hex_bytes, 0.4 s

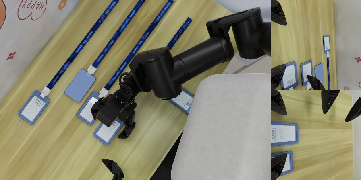R -99 972 16, -39 77 -50, -79 -1 61, 92. L -143 927 -110, -55 61 56, 70 -3 72, 92. Camera 1020, 0 99 15, 100 0 0

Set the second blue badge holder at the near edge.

7A580388281480B7D321D800800800800800800000
